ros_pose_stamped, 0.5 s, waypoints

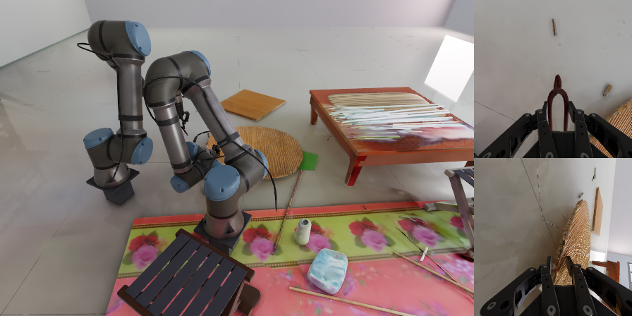R 398 -29 70, 75 2 -66, 66 1 75, 36. L 518 312 113, -1 0 -100, 83 -56 -1, 47. Camera -538 -625 908, 71 37 -60, 46 -89 0
right_pose: {position: {x: 0.3977, y: -0.0291, z: 0.0703}, orientation: {x: 0.640, y: 0.650, z: 0.294, w: 0.287}}
right_gripper: {position: 0.0358}
left_pose: {position: {x: 0.5178, y: 0.3115, z: 0.1134}, orientation: {x: -0.882, y: -0.471, z: 0.004, w: 0.001}}
left_gripper: {position: 0.0467}

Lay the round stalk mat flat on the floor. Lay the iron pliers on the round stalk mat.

right_pose: {position: {x: 0.3465, y: 0.0026, z: 0.0809}, orientation: {x: 0.624, y: 0.637, z: 0.323, w: 0.317}}
right_gripper: {position: 0.0005}
left_pose: {position: {x: 0.5179, y: 0.3115, z: 0.1122}, orientation: {x: -0.882, y: -0.471, z: 0.005, w: 0.001}}
left_gripper: {position: 0.0067}
